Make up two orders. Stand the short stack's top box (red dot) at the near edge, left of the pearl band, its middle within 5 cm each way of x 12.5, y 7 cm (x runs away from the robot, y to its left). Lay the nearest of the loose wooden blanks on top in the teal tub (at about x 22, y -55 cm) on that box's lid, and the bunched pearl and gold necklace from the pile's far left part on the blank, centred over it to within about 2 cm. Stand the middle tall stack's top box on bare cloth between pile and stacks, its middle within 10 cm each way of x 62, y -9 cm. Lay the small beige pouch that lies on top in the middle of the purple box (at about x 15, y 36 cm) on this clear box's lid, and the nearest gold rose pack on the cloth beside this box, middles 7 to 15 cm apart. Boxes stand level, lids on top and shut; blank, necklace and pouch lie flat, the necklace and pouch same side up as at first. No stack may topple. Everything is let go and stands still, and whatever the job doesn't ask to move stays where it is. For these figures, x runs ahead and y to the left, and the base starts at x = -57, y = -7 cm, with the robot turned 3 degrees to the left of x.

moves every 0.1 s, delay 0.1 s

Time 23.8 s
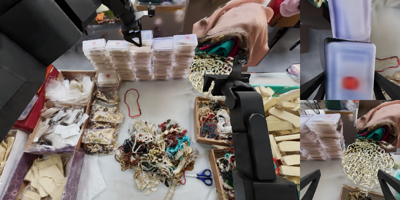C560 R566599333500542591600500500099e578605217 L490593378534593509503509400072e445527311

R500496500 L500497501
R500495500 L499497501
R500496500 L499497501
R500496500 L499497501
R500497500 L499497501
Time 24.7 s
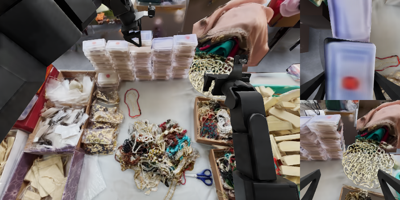C560 R566598333500542591600500500099e578605217 L490593378534593509502509400072e445527311

L499498501
hold
hold
hold
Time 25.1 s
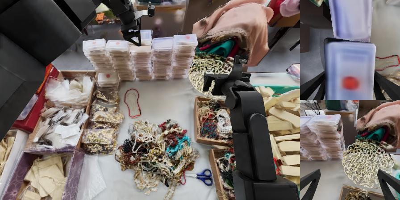C560 R566598333500542591600500500099e578605217 L489591378532594510503509401072e440532309

hold
L503498486
L507496471
L515501452501503496490
L521504441501504498490
L533514448502506497490
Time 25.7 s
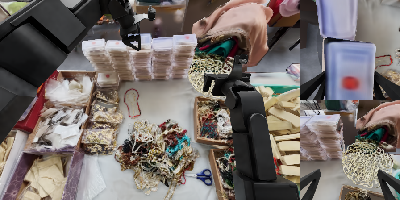C560 R566598333500542591600500500099e578605217 L491594361531595510506509401071e430545302

L539525459503506497490
L537540473500502497490
L539550478498503497490
L539554482497502498490
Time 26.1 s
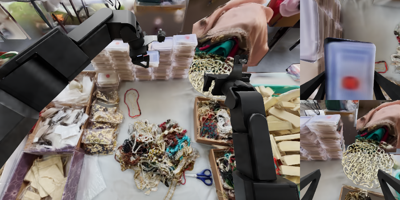C560 R566598333500542591600500500099e578605217 L501606354533594513503513401071e430556298

L535556485
L529557485496499500490
L527558485496499500490
L522552488497499500490
